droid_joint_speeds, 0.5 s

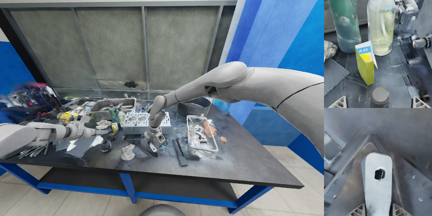R joints 54 0 -129 -79 -32 35 27, 511 104 78, 19 16 -97, -64 77 1, 26. L joints 79 62 -34 -111 -62 52 -9, 553 471 164, 72 -12 -68, -16 -99 -1, 69. Base. Camera 50 26 665, 87 -1 -50, 0 -100 2

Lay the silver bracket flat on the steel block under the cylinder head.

[0.00, 0.00, 0.00, 0.00, 0.00, -0.01, 0.00, 0.50, 0.00, 0.00, 0.00, 0.00, 0.00, 0.00, 0.00, 0.42, 0.000, 0.000, 0.000]
